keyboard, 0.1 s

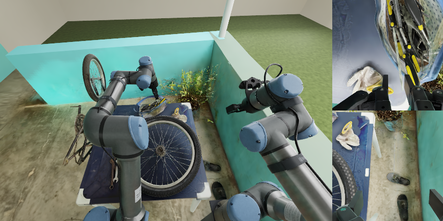R 339 556 488, -4 89 46, 99 -1 10, 87. L -82 751 814, 14 99 8, -26 -4 97, 24. Camera 969, -1 74 67, 100 2 0

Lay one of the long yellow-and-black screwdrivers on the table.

L> d5 f4 w7 q1
